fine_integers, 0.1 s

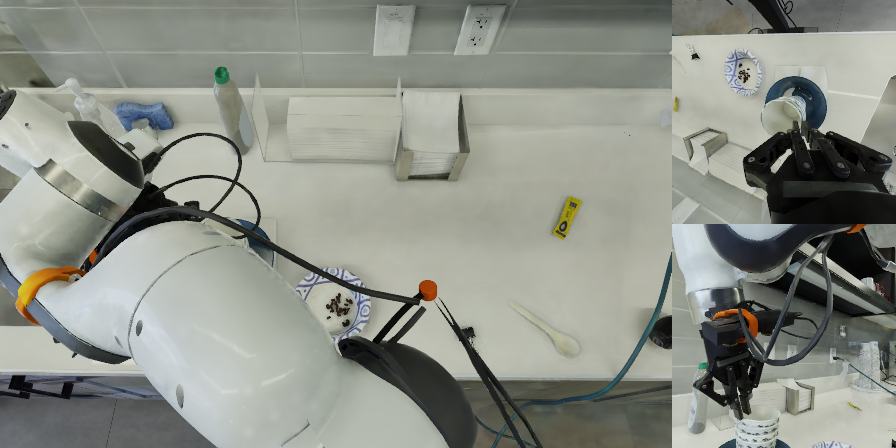R 519 367 174, 3 -32 -95, -10 94 -33, 11. Camera 204 112 852, 45 1 -89, 2 -100 -1
51905,36711,17438,-1699,30792,-5170,1054

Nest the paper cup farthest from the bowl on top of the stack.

51931,36727,17476,-1699,30792,-5170,3184
